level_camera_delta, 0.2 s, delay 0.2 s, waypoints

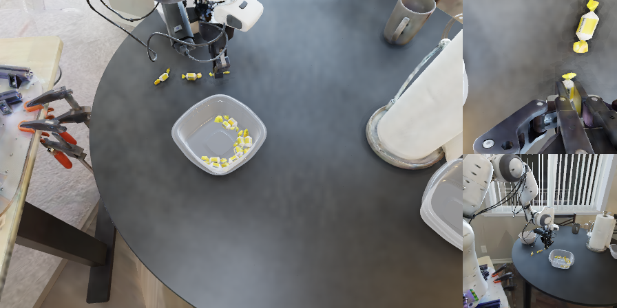R -30 560 519, -2 100 -1, -25 1 97, 13. Camera 587, 1 89 46, 100 -1 0

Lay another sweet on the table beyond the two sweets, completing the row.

R503507505501500497488
